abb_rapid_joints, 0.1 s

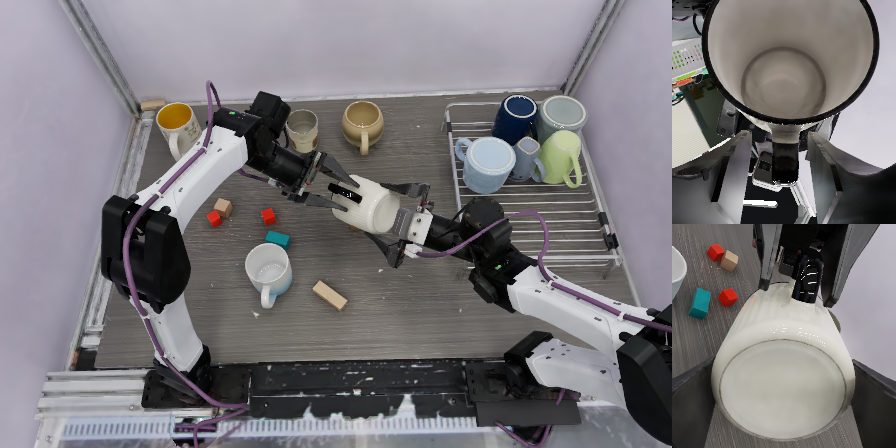R joints 34 62 25 35 -31 -39, 255 -47 229, 41 91 -3, 73 -31 61, 86. L joints -24 105 91 -62 56 -81, 273 9 253, -21 -82 -54, 81 -45 37, 42. Camera -178 0 942, 50 3 -87, -1 -100 -5
T_ROB_R: MoveAbsJ [33.7,61.8,24.6,34.6,-31.5,-39.3], vmax, fine, tool0;
T_ROB_R: g_MoveTo 86.3;
T_ROB_L: MoveAbsJ [-24.1,104.8,91.2,-62.3,56.0,-81.2], vmax, fine, tool0;
T_ROB_L: g_MoveTo 41.6;

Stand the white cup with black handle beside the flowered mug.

T_ROB_R: MoveAbsJ [34.0,61.6,24.6,34.6,-30.9,-38.9], vmax, fine, tool0;
T_ROB_R: g_MoveTo 45.1;
T_ROB_L: MoveAbsJ [-25.0,103.3,91.3,-60.4,55.4,-81.6], vmax, fine, tool0;
T_ROB_L: g_MoveTo 0.0;
